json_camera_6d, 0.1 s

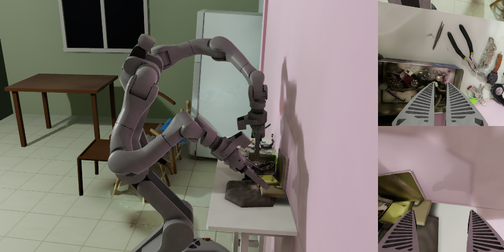R 290 206 1415, 77 58 25, 3 36 -93, 119. L 339 134 1790, 9 85 52, 11 -53 84, 25. Base. Camera 821, 0 -94 -34
{"right": {"position": [0.290, 0.206, 1.415], "rotation": [0.634, -0.728, -0.261, 0.032, 0.362, -0.932], "gripper": 0.119}, "left": {"position": [0.339, 0.134, 1.790], "rotation": [-0.990, 0.024, 0.139, 0.105, -0.529, 0.842], "gripper": 0.025}, "base": [0.000, 0.000, 0.000]}

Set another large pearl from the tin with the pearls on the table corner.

{"right": {"position": [0.290, 0.206, 1.415], "rotation": [0.633, -0.729, -0.260, 0.033, 0.361, -0.932], "gripper": 0.119}, "left": {"position": [0.339, 0.138, 1.790], "rotation": [-0.990, 0.024, 0.140, 0.107, -0.524, 0.845], "gripper": 0.025}, "base": [0.000, 0.000, 0.000]}
